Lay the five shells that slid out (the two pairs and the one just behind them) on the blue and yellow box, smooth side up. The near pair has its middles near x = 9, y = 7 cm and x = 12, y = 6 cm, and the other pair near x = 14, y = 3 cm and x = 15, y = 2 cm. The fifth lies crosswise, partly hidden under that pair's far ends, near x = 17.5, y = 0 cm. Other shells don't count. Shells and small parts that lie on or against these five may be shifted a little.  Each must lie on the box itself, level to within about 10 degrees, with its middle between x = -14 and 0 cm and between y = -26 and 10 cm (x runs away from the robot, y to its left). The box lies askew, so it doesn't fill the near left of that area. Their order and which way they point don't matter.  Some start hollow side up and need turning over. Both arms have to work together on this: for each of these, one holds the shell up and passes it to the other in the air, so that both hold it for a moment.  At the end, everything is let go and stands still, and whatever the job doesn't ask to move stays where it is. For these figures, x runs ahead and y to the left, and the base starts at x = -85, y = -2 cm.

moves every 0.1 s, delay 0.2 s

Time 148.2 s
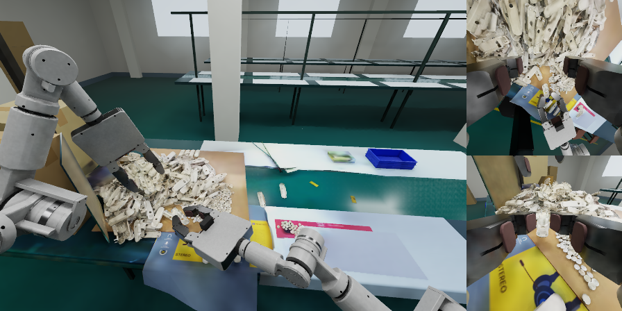C534 R452650368423525559562501579026e609649273 L418625392520596521577471556101e380586323 E500534

hold
hold
R500499500482505514500
R500500500465511527500
R500500500461512529500
R499501499461512529500
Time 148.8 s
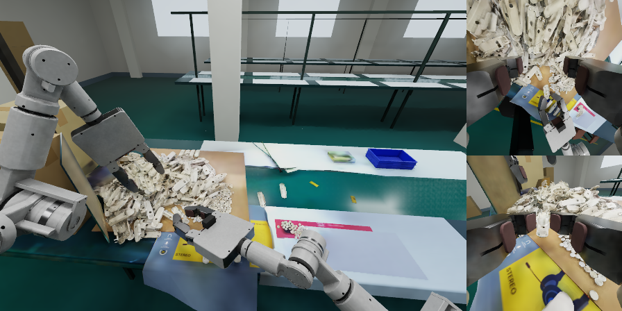C534 R452648368423524559564524573026e607651268 L418625392520596521577471556101e380586323 E500534

R500500500462513530500
R500500499461512530500
R500501499461512530500
R500499500461512530500
R499500499461512530500
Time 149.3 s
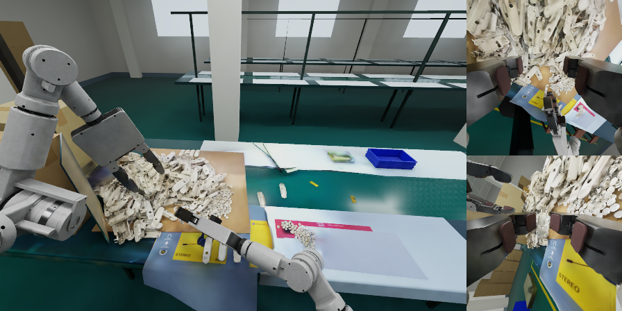C534 R453648369423524559538591513026e588655246 L418625392520596521577471556101e380586323 E500534

R500499501461513530500
R499499499461512530500e470488481
R498498499461512530500e476489487
R500500500462512528500
R500499500462512529500
